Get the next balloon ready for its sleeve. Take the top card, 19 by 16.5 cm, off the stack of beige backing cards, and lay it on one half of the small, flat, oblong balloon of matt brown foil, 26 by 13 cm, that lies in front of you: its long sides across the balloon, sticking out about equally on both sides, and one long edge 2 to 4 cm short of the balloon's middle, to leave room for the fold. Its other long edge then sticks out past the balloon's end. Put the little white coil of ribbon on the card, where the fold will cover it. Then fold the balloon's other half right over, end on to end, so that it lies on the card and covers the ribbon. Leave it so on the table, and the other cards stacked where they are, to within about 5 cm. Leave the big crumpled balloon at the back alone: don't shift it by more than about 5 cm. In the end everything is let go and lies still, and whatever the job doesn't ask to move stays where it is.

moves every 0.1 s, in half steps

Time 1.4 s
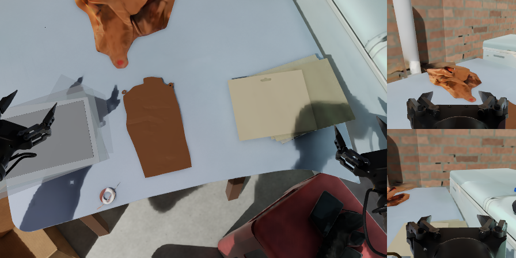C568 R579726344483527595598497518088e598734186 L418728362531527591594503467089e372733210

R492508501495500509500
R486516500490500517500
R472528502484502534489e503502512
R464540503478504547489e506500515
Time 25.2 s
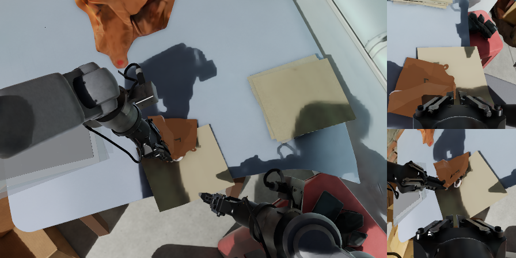C568 R500752313440567544574567499007e618707226 L486765336545588485518474405008e408640296

R496494501 L483526496501498506493
R496494501 L483524496501498506493
R496494501 L483524496499498506493
R498494500 L481522496499500506493
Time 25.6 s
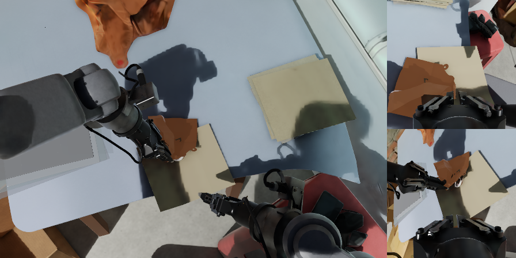C568 R500752313440567544574567499007e618707226 L486765336545588485518475405008e408640296

R498496500 L481522496
L481522496
L481522496
L481522496
L484514498
L486508502
L488498503
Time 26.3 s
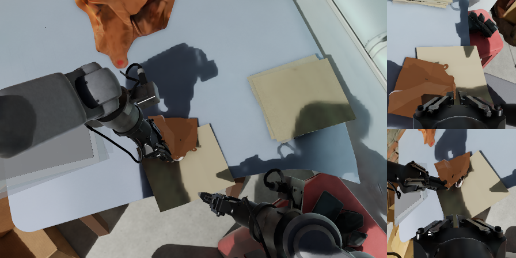C568 R499751313440567544574567500007e618707226 L486765336544589485518475405008e408639296

L489490505
L491484509
L497480510
L502478512e517478494
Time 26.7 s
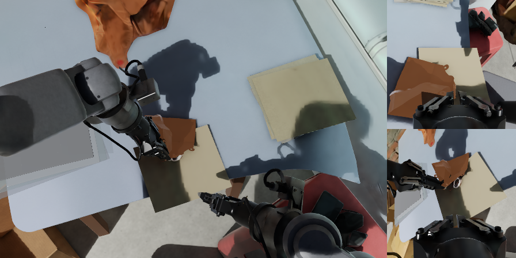C568 R499751313440567544574567500007e618707226 L485763336542589484519474405009e409638296

L504476514e519476494
L502484512
L501492508
L501496506
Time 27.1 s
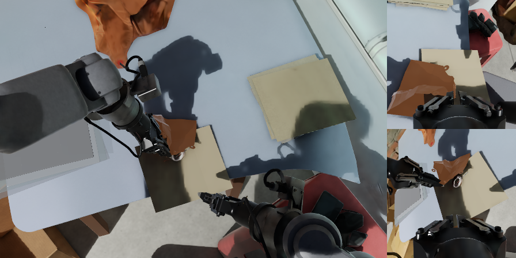C568 R499751313440567544574567500007e618707226 L485761337542589484519474405009e411635295

L501496506
L501496506
L501496506
L501496504
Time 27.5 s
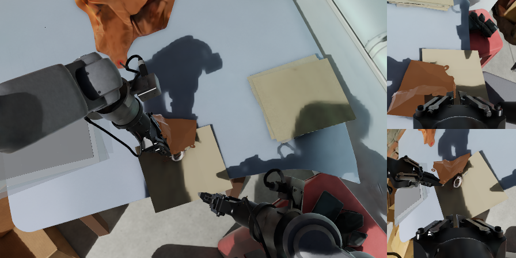C568 R499751313440567544574567500007e618707226 L485760338542589484519475405009e412635295

hold
hold
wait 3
R504502516500498500500 L500498500500500500514
R506506533502496502500 L500496500500500500507
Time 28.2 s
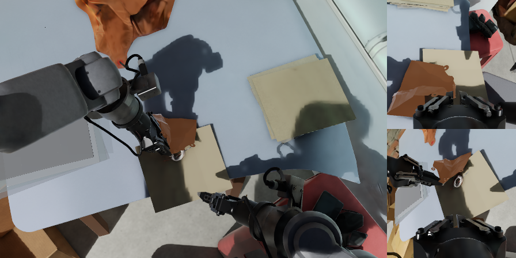C568 R499751313439567543574567500007e618707226 L485760338542589485519475405010e412635295

R516512566502492504500 L502494502502502500514
R525520588502488504500 L504492503504504499508
R533522605504490503500 L513488508510510501513
R533522603504490503500 L522484511514516502509e526480497
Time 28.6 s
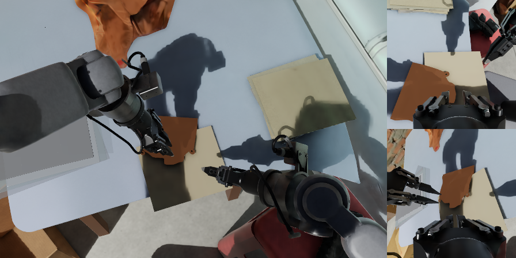C568 R502754330432563538571570510007e615711234 L487758340541590487515480403027e412633295

R527524599502490504500 L526484511514518502510e526482497
R525526600501492504500e484480568 L517488510512514502506
R506532594501496504500e484468579 L509494505506506501500
R495538591502498498500 L504498501
